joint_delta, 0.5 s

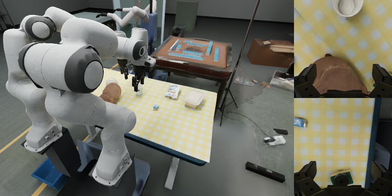R joints 0 -40 -1 -155 0 112 44, 321 -255 292, -5 2 -100, -100 0 5, 85. L joints -8 16 -21 -113 6 127 -35, 536 -29 204, 0 -1 -100, -66 -75 1, 85. Camera -395 -589 825, 73 29 -62, 37 -93 0

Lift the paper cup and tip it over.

L402731545759557463342500
